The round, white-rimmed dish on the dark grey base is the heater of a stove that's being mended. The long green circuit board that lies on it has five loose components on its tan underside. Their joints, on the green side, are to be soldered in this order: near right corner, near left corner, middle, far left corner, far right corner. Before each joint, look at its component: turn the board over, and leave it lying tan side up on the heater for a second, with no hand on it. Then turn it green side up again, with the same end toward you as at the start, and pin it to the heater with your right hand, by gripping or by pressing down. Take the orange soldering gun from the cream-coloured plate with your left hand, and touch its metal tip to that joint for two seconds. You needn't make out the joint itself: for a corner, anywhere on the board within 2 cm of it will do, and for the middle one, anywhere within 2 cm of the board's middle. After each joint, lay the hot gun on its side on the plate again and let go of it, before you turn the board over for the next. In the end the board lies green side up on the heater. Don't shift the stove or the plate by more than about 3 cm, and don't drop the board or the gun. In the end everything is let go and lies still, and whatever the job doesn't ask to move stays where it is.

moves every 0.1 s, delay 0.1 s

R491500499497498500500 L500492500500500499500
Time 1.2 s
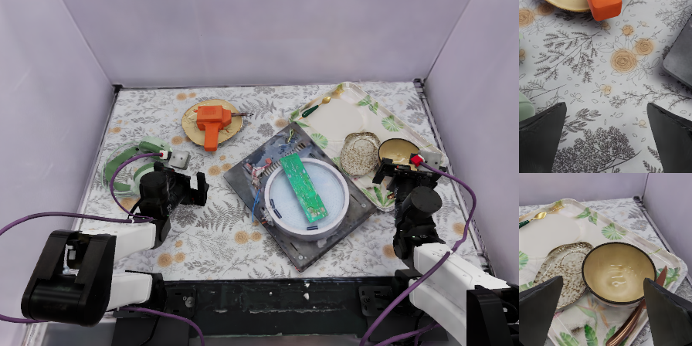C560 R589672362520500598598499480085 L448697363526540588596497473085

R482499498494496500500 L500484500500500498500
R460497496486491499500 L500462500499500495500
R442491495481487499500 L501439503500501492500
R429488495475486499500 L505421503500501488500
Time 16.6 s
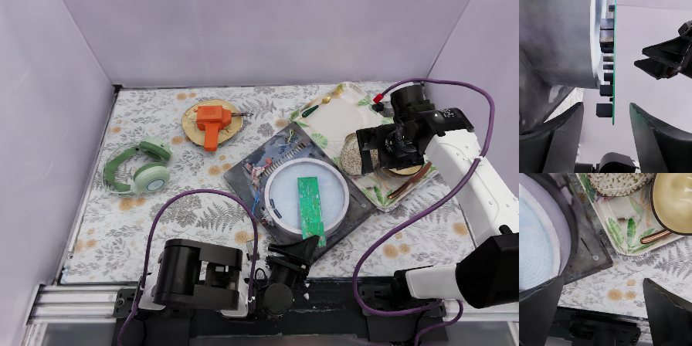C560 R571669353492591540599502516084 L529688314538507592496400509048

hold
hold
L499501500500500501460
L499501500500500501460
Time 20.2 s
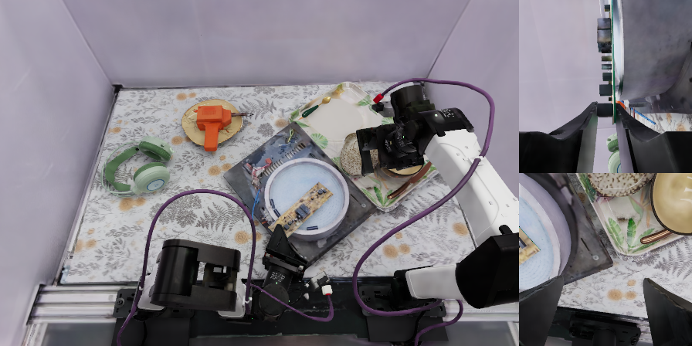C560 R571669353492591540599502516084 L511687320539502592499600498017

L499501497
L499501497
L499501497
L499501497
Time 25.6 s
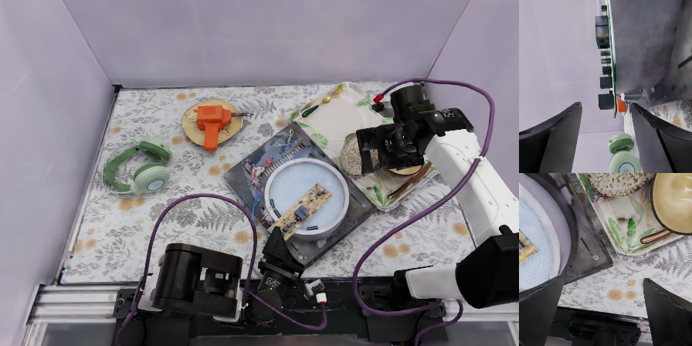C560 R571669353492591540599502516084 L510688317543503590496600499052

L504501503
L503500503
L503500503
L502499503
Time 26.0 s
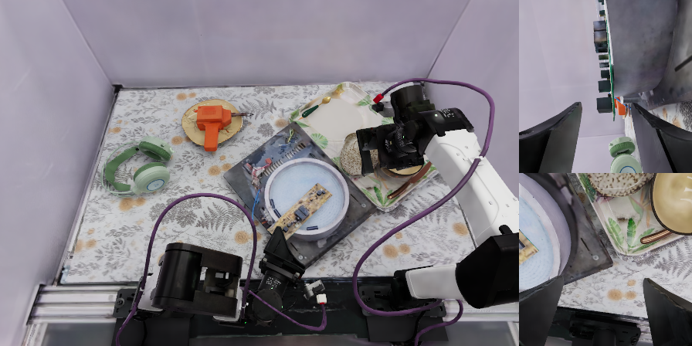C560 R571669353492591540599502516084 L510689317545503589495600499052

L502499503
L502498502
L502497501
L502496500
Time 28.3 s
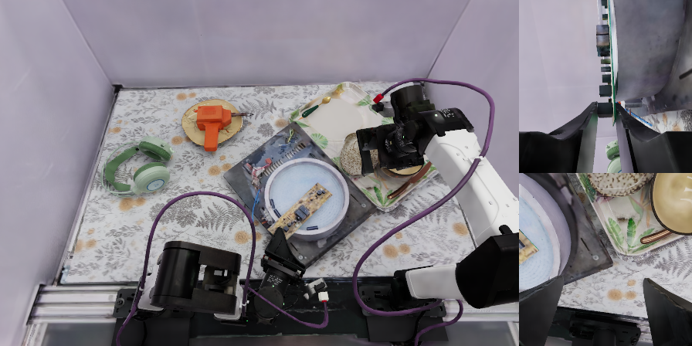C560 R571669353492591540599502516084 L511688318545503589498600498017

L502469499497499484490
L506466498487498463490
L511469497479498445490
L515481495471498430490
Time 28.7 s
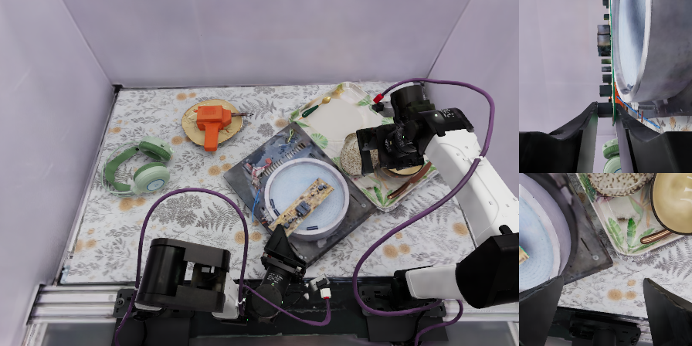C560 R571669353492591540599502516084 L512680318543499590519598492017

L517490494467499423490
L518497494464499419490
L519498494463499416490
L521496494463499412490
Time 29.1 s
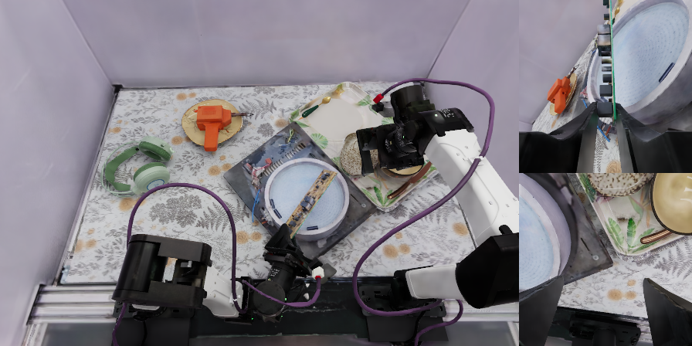C560 R571669353492591540599502516084 L516678317539497592575559470017

L522494494462499408490
L522493494462499405490
L523492494462499402490
L523491494462499400490
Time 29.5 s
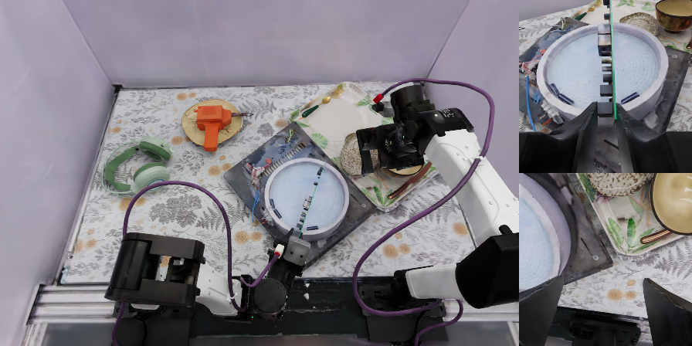C560 R571669353492591540599502516084 L520679316535498593592486465017

L522491494461498397490
L522498494461498398490
L521506495462498399490
L518511496466498411490
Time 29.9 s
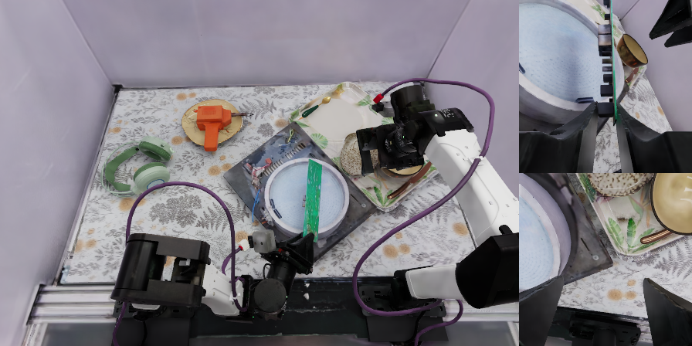C560 R571669353492591540599502516084 L525679315532500595558421480017

L516514496470498423490
L511514497477498442490
L506514498483499460490
L502511499489500476490
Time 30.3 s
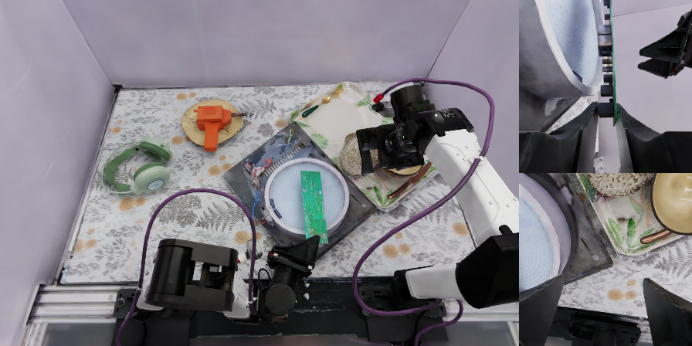C560 R571669353492591540599502516084 L528685314530504595506400502017

L500509499493500487490
L501508498496500494490
L501507498498501498490
L501506498
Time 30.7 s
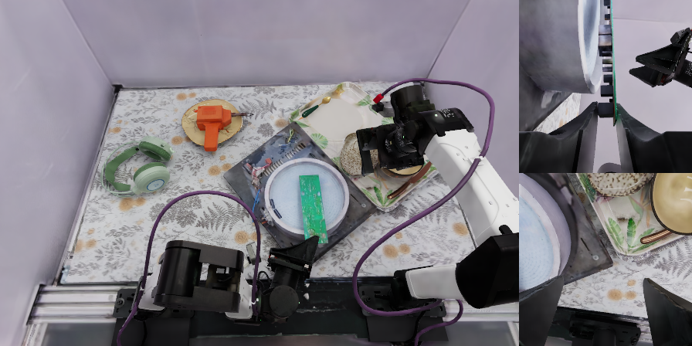C560 R571669353492591540599502516084 L528686314530505595495400507017

L500505499
L500503498
L500503499
L500503499
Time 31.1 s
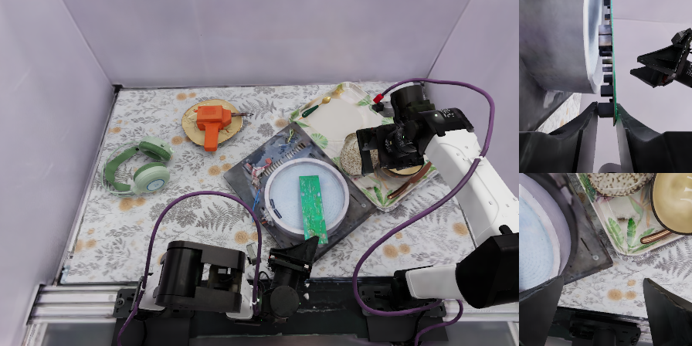C560 R571669353492591540599502516084 L528687314530505595494400507017

L500503499
L500503499
L500503499
L500503499
L500503499
L500503499
L500503499
L500503499
L500503499
L500502499
L500502499
hold
L499500500500500501538
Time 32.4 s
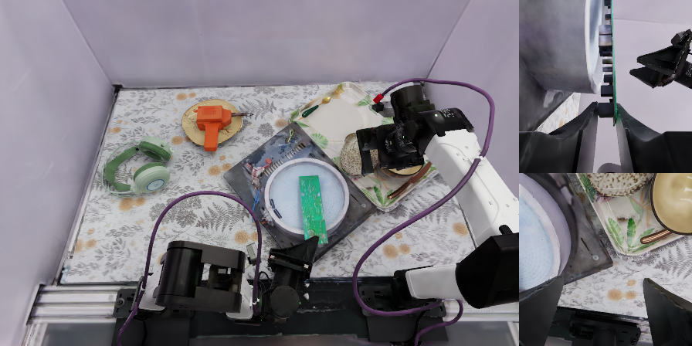C560 R571669353492591540599502516084 L528687314530505595494400507017

L499499500500500501538
L500498500500500500534
L500495500
L500493496
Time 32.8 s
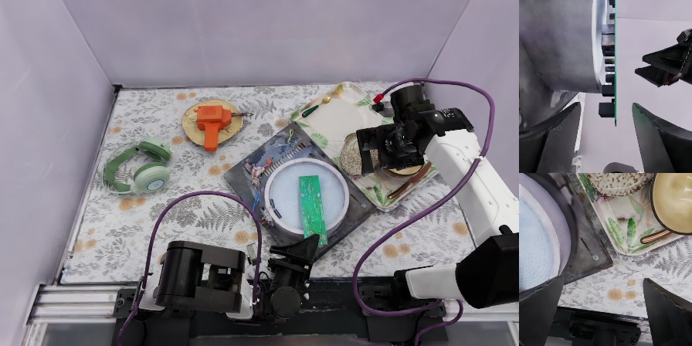C560 R571669353492591540599502516084 L528689314531507595497400508054

L500493493
L501493487500501497500
L500492483500502497500
L499491483501501496500
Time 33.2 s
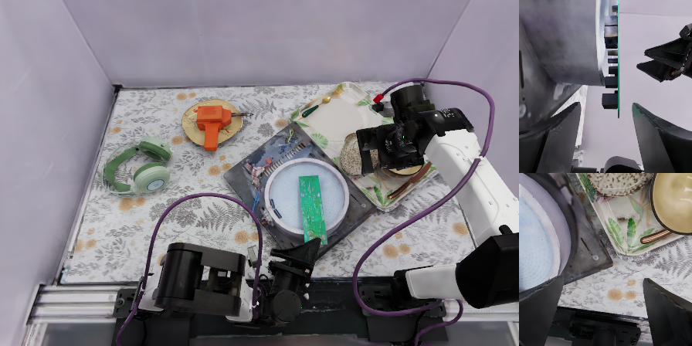C560 R571669353492591540599502516084 L529689311534507594499400508054

L497490485501500496500
L495489491501498496500
L495490495501497496500
L494490500501496496500
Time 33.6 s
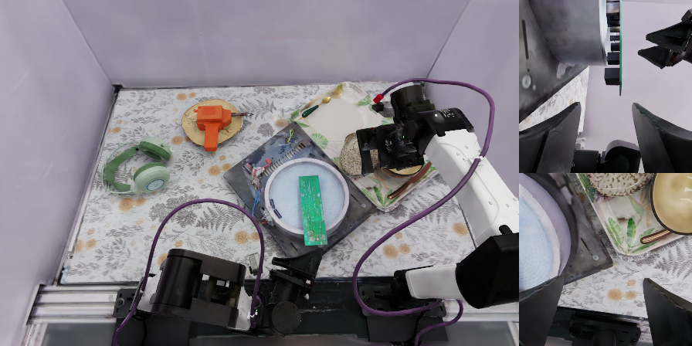C560 R571669353492591540599502516084 L530689306538507592499400508054

L495490502500496496500
L495490502500496496500
L496491502500497496500
L496490502500497496500
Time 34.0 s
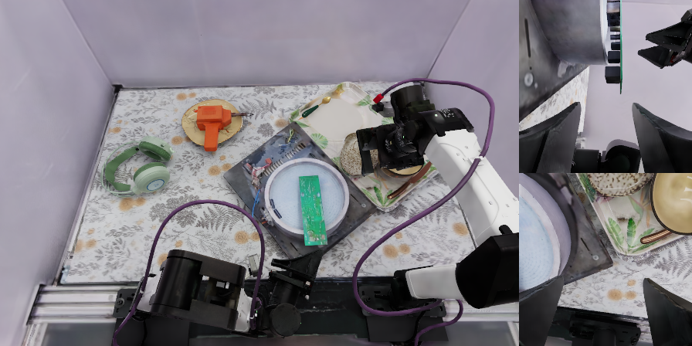C560 R571669353492591540599502516084 L530689306537507593499400508054

L497490502500497496500
L498490501500498497500
L499491501500499497500
L500493500
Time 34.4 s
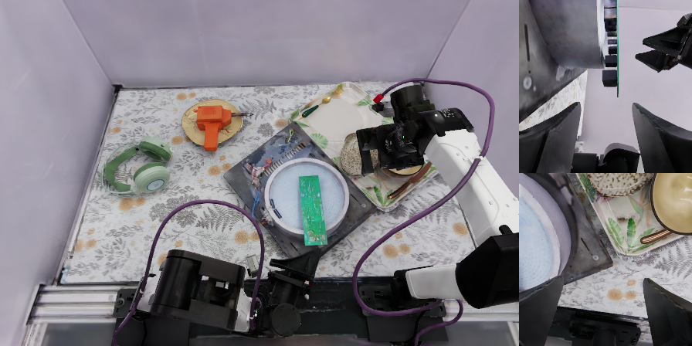C560 R571669353492591540599502516084 L529688306534506594496400507054

L500497500
hold
hold
L500502500
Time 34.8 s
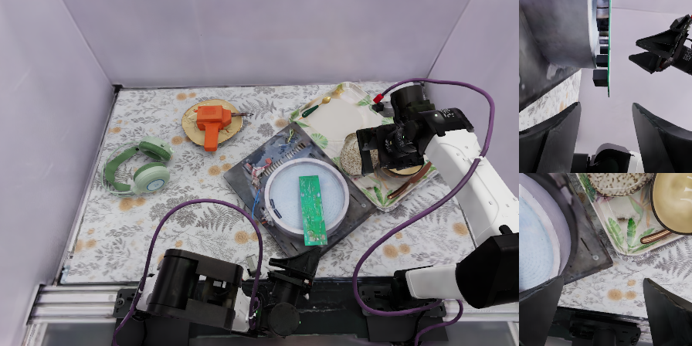C560 R571669353492591540599502516084 L529686306534505594493401508054

L500502500
hold
hold
hold
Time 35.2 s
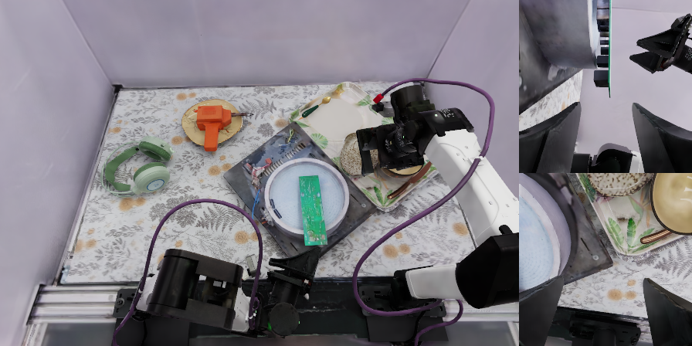C560 R571669353492591540599502516084 L529687306534505594495400507054

hold
L496488498500500500531
L492476496500500500531
L480454500500501503523
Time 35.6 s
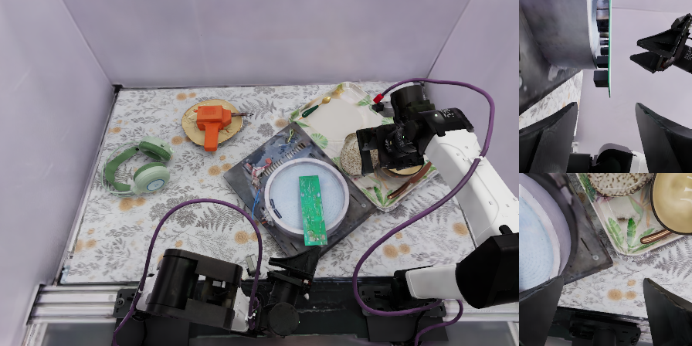C560 R571669353492591540599502516084 L528685306535505594495400507083

L471438505500500506500
L459451527501500517500
L453473546502500527500
L451505563503501540500
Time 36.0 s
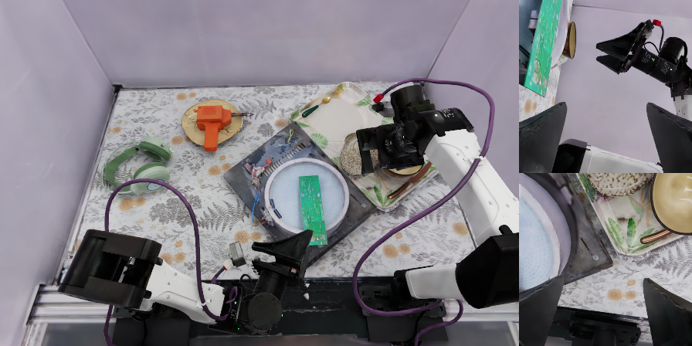C560 R571669353492591540599502516084 L517660311535505594491401508084

L454524568504504548500
L459526565502507550500
L462524562500510549500
R493501499498500499500 L464522560499512548500
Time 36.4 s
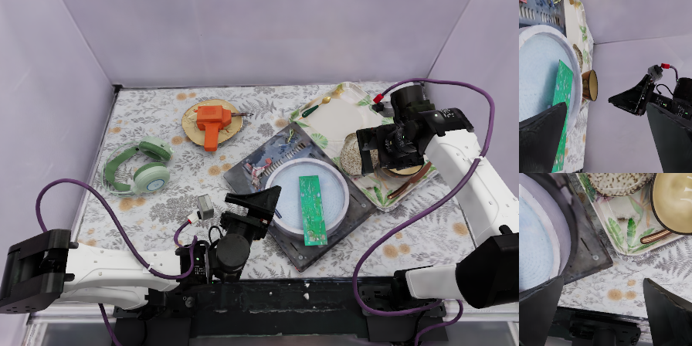C560 R571669353492591540599502516084 L498660335525513596528404506084

R486501498497501499500 L467519559498513546500
R467503495492504498500 L471513560498514543500
R451504494488506497500 L474507562499514540500
R439504495485509495500 L476512564499514539500
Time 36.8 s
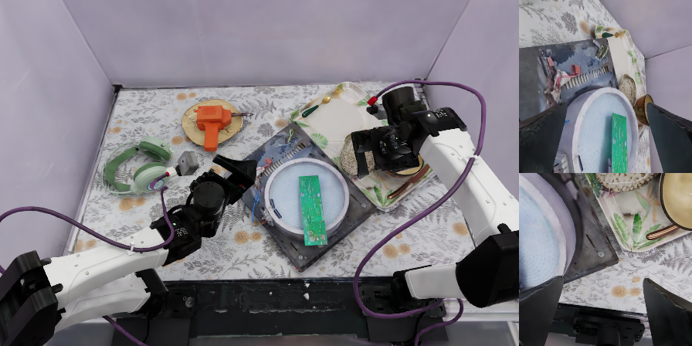C560 R564670351494594534599501516084 L482665356518525595564424508084

R437504493483512494500 L476518566499514539500
R439504490482514493500 L475518568500513538500
R440504487481515493500 L473514572502513536500
R447511485483515493500 L471509576505512535500
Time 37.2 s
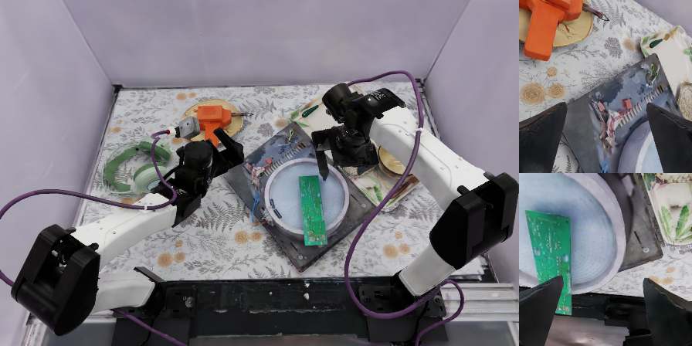C560 R542672351500598518599498511084 L471675376512538592589455507084

R452518484484514493500 L469505579507511534500
R472528485488511494500 L471504578508510532500
R486534490492508496500 L473503575509509530500
R496532494496506498500 L482505564509507523500
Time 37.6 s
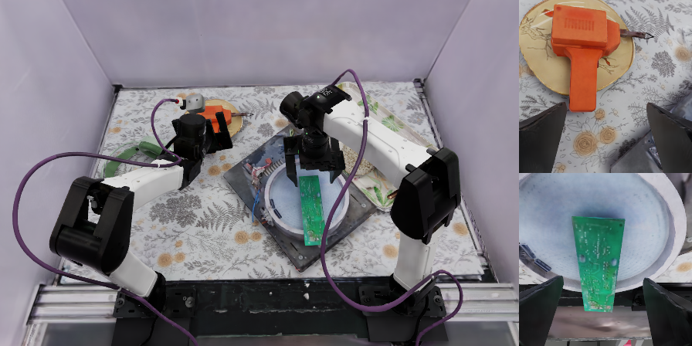C560 R530679347507600506600493503084 L460682397505542591599487501084

R499532496498504499500 L489507554508506516500
R496525500 L497505539508504509500
R495519502 L501500531508503503500
R495512502 L501492524508501500500
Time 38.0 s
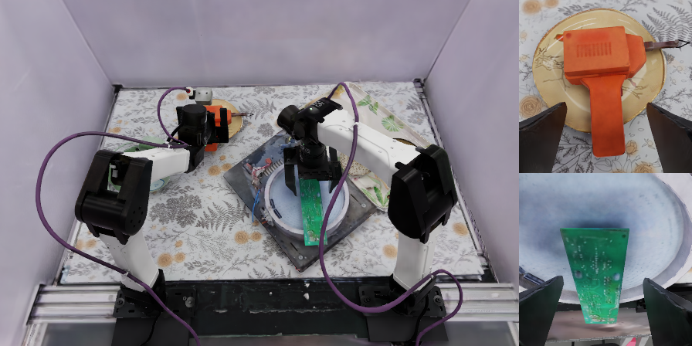C560 R531686346508600504600492501084 L457689406503543590600502495084

R496509500 L501486521508500498500
R498507499 L501484519508500497500
R499506498 L501485517507500497500
R499506497 L501487516506500497500
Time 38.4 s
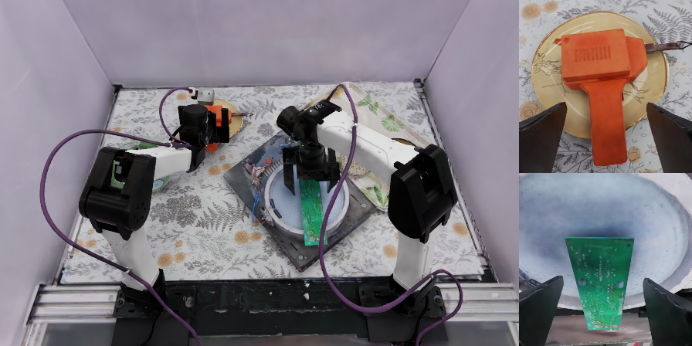C560 R530687347507600505600493500084 L458689407504541591600503495084

R499505497 L500488516506500497500
R499505497 L500489514505500497500
R499504498 L500493509504500498500
R500504498 L501497503
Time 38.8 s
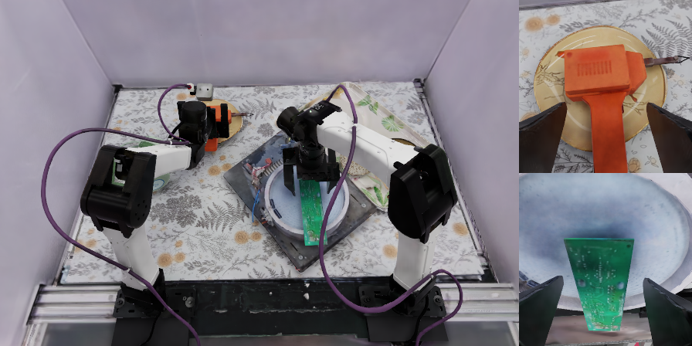C560 R530687347507600505600493499084 L457686411504536593600501495084

R500503499
R500502499
L501502499
L501502499
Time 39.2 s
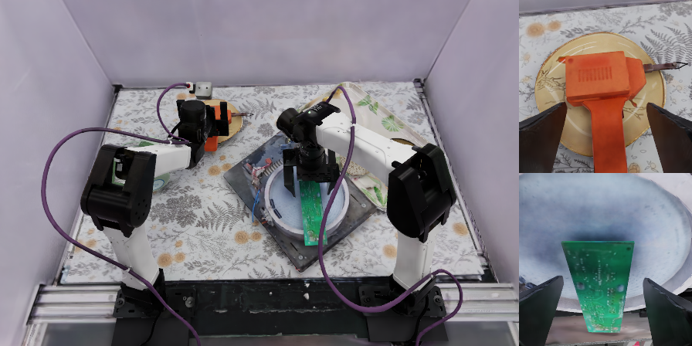C560 R530688347508600504600492499084 L457685412504535593600501495084

L501502499
L501502499
L501502499
L500502499
L500502499
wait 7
R499499500500500501460 L499508501
R498499500500500501460 L499515502
R498499501500500501466 L498525504499499500500
